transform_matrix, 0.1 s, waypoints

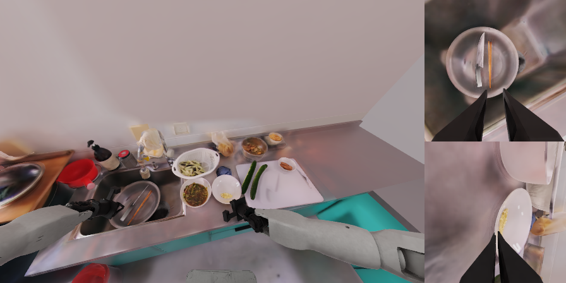R 444 -46 239, 60 42 -68, 68 18 71, 3. L 413 574 245, 41 -13 -91, -30 -95 0, 29. Base. Camera 153 61 998, 72 1 -69, 1 -100 0
right matrix: -0.422 0.678 0.602 0.444 0.889 0.180 0.422 -0.046 0.178 0.713 -0.678 0.239; gripper: 0.003
left matrix: 0.865 -0.297 0.405 0.413 -0.268 -0.955 -0.128 0.574 0.425 0.002 -0.905 0.245; gripper: 0.029
base: 0.000 0.000 0.000

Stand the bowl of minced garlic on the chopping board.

right matrix: -0.422 0.684 0.595 0.444 0.889 0.183 0.421 -0.046 0.179 0.706 -0.685 0.239; gripper: 0.000
left matrix: 0.864 -0.297 0.407 0.413 -0.268 -0.955 -0.130 0.573 0.427 0.003 -0.904 0.245; gripper: 0.030
base: 0.000 0.000 0.001
